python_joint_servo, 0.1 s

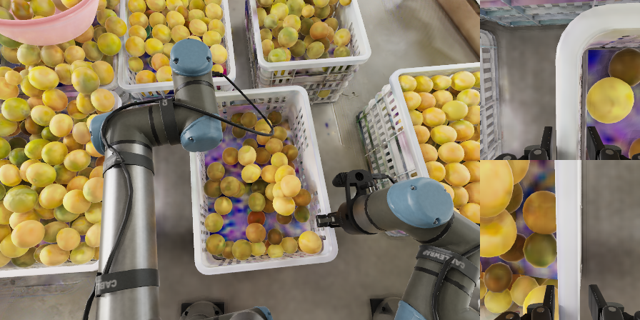R joints -34 -72 -119 -72 97 52, 300 -44 255, -1 15 -99, 7 -99 -15, 34. L joints -80 -100 -92 -79 99 5, 562 315 254, -1 14 -99, 8 -99 -14, 35. Camera 256 190 958, 29 -1 -96, -2 -100 1
right.servo_j([-0.589, -1.259, -2.076, -1.261, 1.693, 0.907])
right.gripper.move(0.034)
left.servo_j([-1.394, -1.743, -1.601, -1.383, 1.734, 0.092])
left.gripper.move(0.035)

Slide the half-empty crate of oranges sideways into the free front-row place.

right.servo_j([-0.576, -1.272, -2.067, -1.247, 1.699, 0.921])
left.servo_j([-1.382, -1.739, -1.603, -1.380, 1.742, 0.104])
left.gripper.move(0.034)
